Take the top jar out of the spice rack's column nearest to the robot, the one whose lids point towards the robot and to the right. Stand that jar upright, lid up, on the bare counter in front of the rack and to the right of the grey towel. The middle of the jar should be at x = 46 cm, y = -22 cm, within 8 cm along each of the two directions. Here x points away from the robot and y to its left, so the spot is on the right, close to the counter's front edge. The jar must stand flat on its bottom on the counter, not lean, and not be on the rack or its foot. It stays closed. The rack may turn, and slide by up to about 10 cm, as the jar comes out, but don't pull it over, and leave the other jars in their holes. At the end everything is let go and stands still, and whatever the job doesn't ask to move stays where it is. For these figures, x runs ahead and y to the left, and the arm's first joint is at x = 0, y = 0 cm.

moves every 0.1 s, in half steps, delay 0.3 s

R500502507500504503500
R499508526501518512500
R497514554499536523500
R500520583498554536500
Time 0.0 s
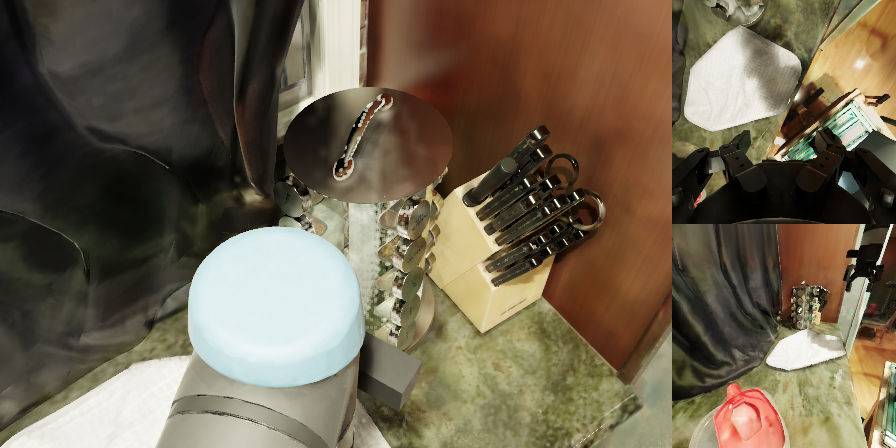C552 R491644292497600500584502445085

R507522610496570547500
R521522630495582555500
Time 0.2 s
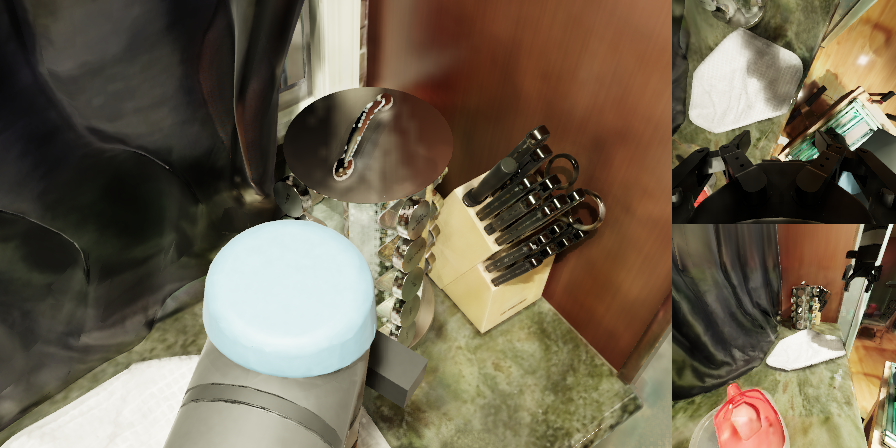C552 R491644295492600501579507439085

R539518644491590560500
R561514651489592564500
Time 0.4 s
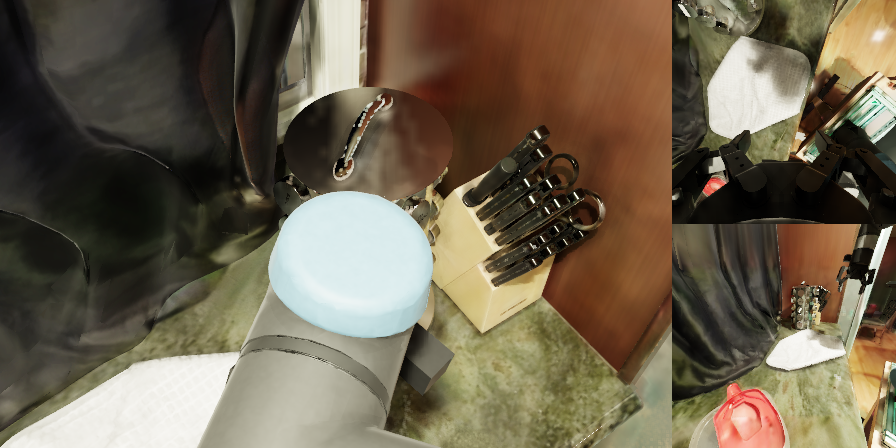C552 R491646304479598503563516424085

R584506652487594568500
R602500643488590570500
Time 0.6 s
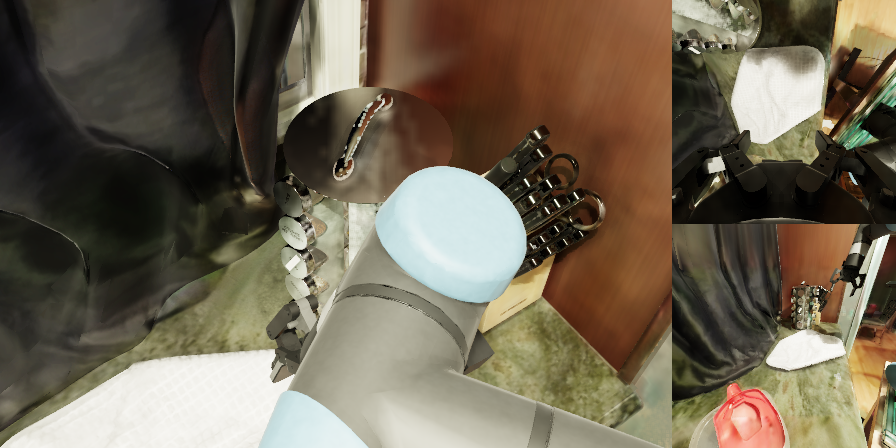C552 R494648317462592509536524410085

R617496630487582568500
R621496611488570563500
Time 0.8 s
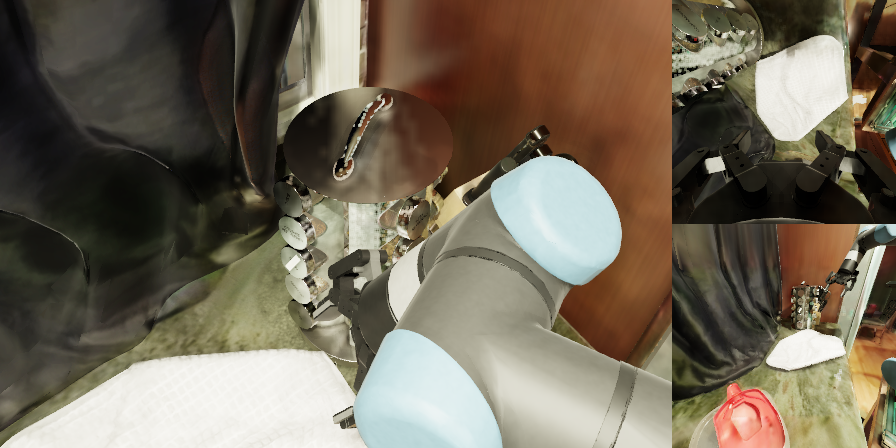C552 R500649331448583520503524403085

R614496588489558554500
R595496560494544543500
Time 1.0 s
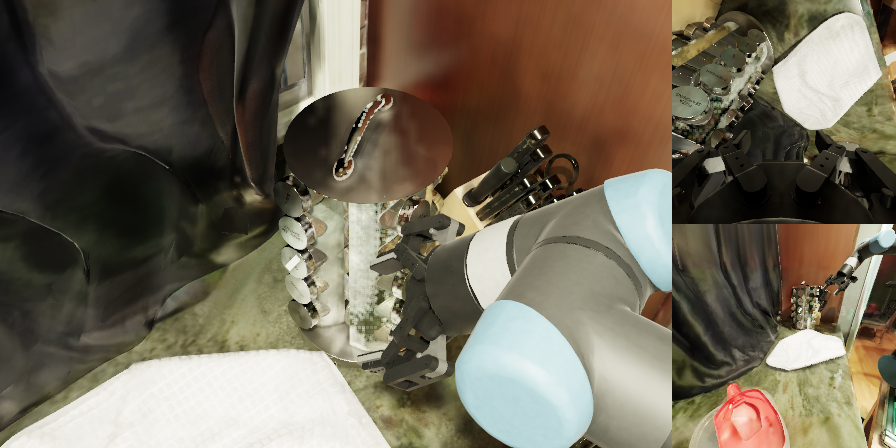C552 R511648344438571533471518406085

R563498536497528527500
R529500514498512511500
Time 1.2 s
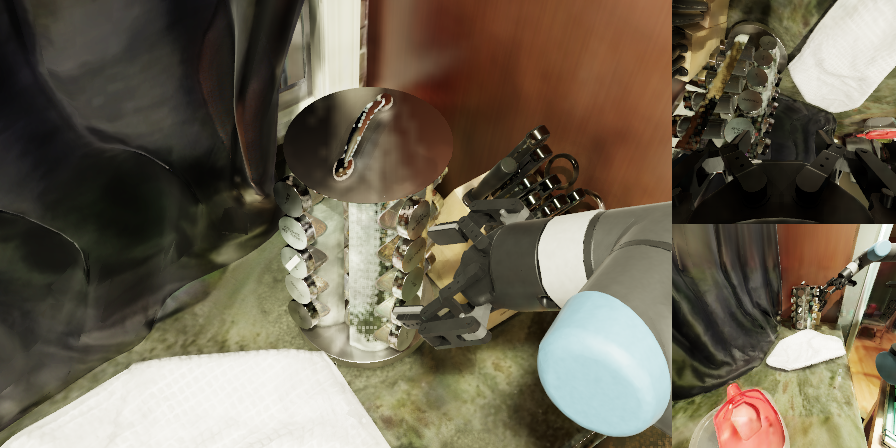C552 R523647354433558545448506415085

R508502504
hold
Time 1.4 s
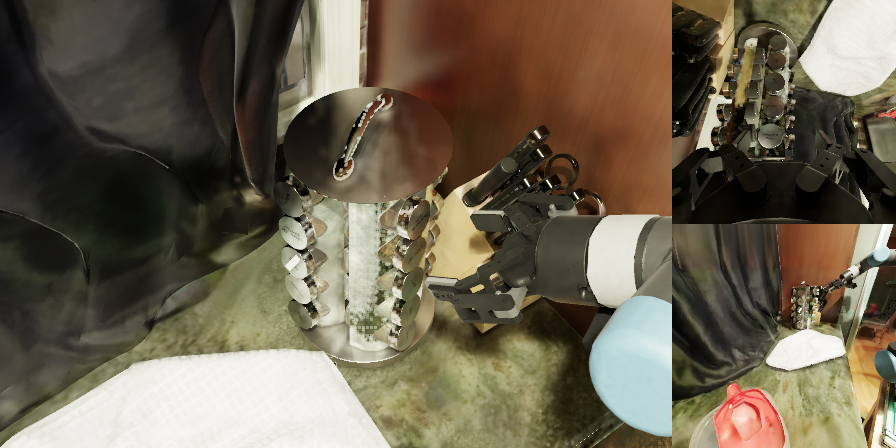C552 R528647357432554550442501419085

hold
hold
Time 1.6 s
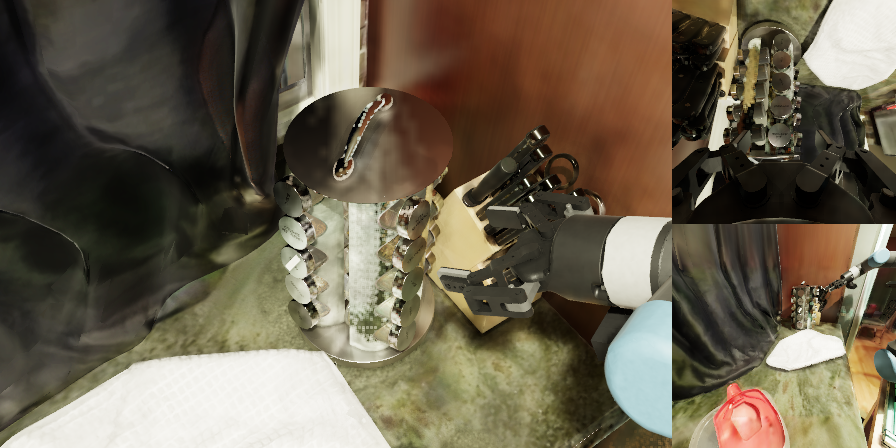C552 R529647357432553550441501420085

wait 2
R493504507500500503481
R484506516501500502481
R479506522500500500482
